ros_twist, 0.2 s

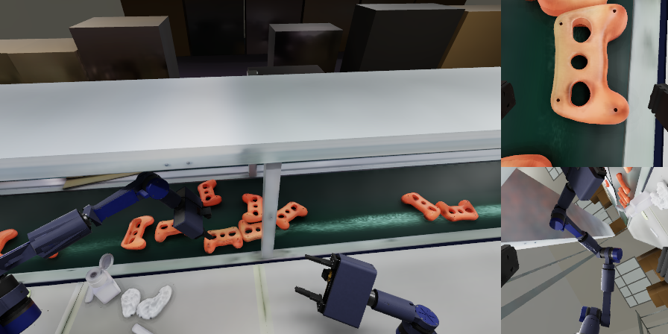R 329 -142 198, 31 95 10, -55 26 -79, 82. L 549 142 96, 9 -49 -86, -98 -19 0, 81. Base. Camera 45 -3 794, 76 0 -65, 0 -100 0

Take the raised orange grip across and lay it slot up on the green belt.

right_twist: {linear: {x: 0.000, y: 0.000, z: 0.000}, angular: {x: 0.00, y: 0.00, z: 0.00}}
right_gripper: {position: 0.082}
left_twist: {linear: {x: 0.038, y: -0.055, z: -0.124}, angular: {x: 0.00, y: -0.02, z: 0.02}}
left_gripper: {position: 0.082}
cmd_vel: {linear: {x: 0.000, y: 0.000}, angular: {z: 0.00}}
